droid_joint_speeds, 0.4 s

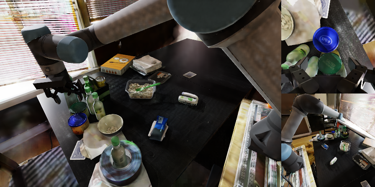R joints -165 -42 62 -112 -93 -121, 734 320 163, 4 -5 -100, 70 72 -1, 85. Camera 191 499 542, 50 -63 -60, -80 -60 -4

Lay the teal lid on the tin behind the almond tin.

[-0.01, -0.03, -0.01, 0.07, 0.05, -0.01, 0.00]
